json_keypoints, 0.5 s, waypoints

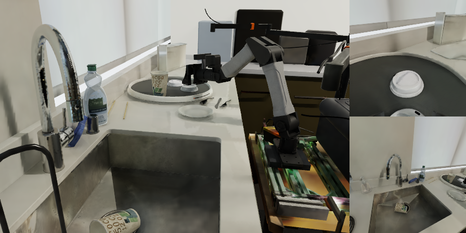R 425 -407 64, 71 -69 -12, -70 -72 0, 74. Camera 280 972 403, 15 -92 -36, -99 -16 1
{"arm": {"points": [339.2, -324.3, 79.1, 457.4, -373.5, 64.3, 391.9, -441.0, 63.9]}}

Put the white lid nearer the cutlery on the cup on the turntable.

{"arm": {"points": [341.0, -323.6, 74.3, 459.0, -372.9, 59.2, 393.8, -440.0, 58.3]}}
